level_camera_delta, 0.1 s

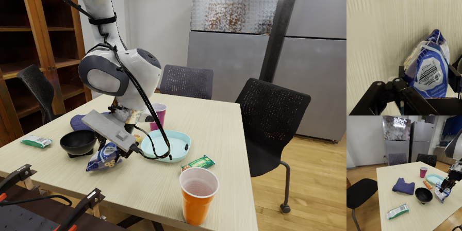R -192 377 485, -40 91 10, -86 -42 29, 61. Camera 436, 2 43 90, 100 -4 0

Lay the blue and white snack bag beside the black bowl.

R506512505502501498461
